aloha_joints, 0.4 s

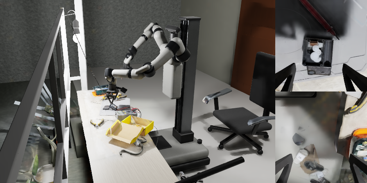R joints -62 105 -83 -131 -5 15 -54, 242 -350 139, -1 2 -100, 100 -1 -1, 89. L joints -47 -1 -41 -59 -79 -84 -62, 461 -40 70, 1 0 -100, 53 85 1, 72. Camera 939 1749 816, -33 -88 -34, -93 36 0
[-0.821, -0.026, -0.715, -1.030, -1.375, -1.471, -1.090, 0.80, -1.088, 1.825, -1.454, -2.279, -0.085, 0.264, -0.941, 0.99]

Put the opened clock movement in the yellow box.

[-0.763, -0.077, -0.705, -1.000, -1.670, -1.459, -0.865, 0.81, -1.088, 1.825, -1.454, -2.279, -0.085, 0.264, -0.941, 0.99]
